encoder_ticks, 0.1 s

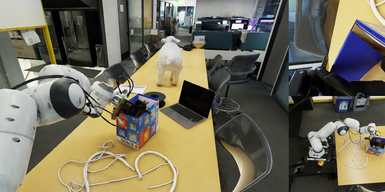R joints 26 58 -20 -67 -45 106 18, 748 -42 169, 6 -86 -51, -23 48 -85, 88. Camera -7 -272 706, 85 27 -44, 30 -95 -1
2339,2708,1823,1281,1538,3259,2250,88

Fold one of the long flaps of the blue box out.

2341,2711,1816,1278,1530,3268,2268,88
